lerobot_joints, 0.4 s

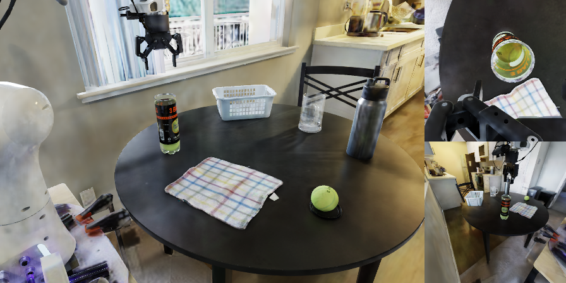R joints 35 -5 -12 -119 1 116 131, 489 211 314, -1 1 -100, 95 -30 -1, 89. Camera 13 -577 505, 59 67 -46, 74 -67 -3
{"j1.pos": 35.0, "j2.pos": -4.6, "j3.pos": -12.1, "j4.pos": -119.1, "j5.pos": 1.1, "j6.pos": 115.6, "j7.pos": 131.1, "grip.pos": 100}

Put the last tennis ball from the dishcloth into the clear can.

{"j1.pos": 35.0, "j2.pos": -4.7, "j3.pos": -12.0, "j4.pos": -118.4, "j5.pos": 0.9, "j6.pos": 114.7, "j7.pos": 131.1, "grip.pos": 100}
